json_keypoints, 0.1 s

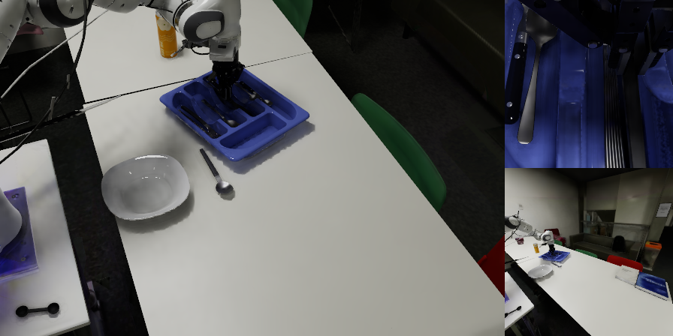R 675 277 34, -2 -2 -100, -95 -32 3, 11. Camera 246 -993 1111, 26 64 -72, 93 -37 0
{"arm": {"points": [677.5, 279.8, 153.9, 689.6, 282.0, 33.5, 660.5, 272.1, 34.4]}}

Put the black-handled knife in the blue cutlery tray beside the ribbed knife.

{"arm": {"points": [681.2, 280.5, 151.8, 690.2, 283.5, 31.7, 671.3, 277.0, 31.8]}}
